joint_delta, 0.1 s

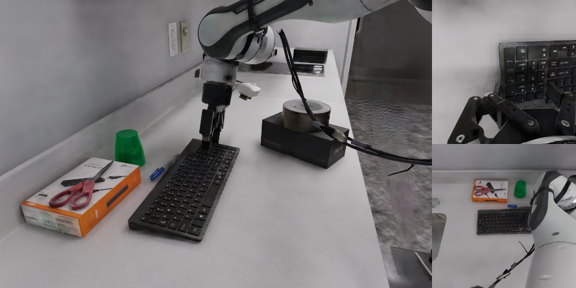R joints -53 51 24 -69 -5 112 -34, 616 -391 19, 5 26 -96, -1 97 26, 78. Camera 400 334 380, 24 -87 -42, -96 -27 0

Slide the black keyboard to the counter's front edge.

R497452511407510549520499
